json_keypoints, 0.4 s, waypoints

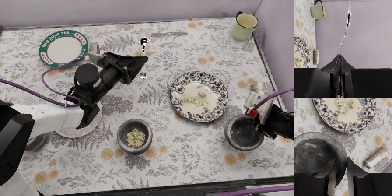R 259 -310 131, 56 52 -64, 82 -44 36, 17. L 416 12 201, 80 -60 2, -2 1 100, 2. Camera -11 -11 746, 47 1 -88, 2 -100 0
{"right": {"points": [191.6, -372.9, 208.6, 243.7, -302.3, 124.8, 273.8, -318.5, 137.8]}, "left": {"points": [320.3, 83.9, 198.3, 415.9, 11.8, 211.4, 416.3, 11.7, 189.8]}}

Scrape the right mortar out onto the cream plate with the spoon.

{"right": {"points": [191.3, -373.3, 210.0, 250.2, -306.4, 129.1, 266.7, -315.2, 136.3]}, "left": {"points": [320.4, 83.5, 196.9, 415.8, 10.9, 208.1, 416.0, 10.8, 188.1]}}
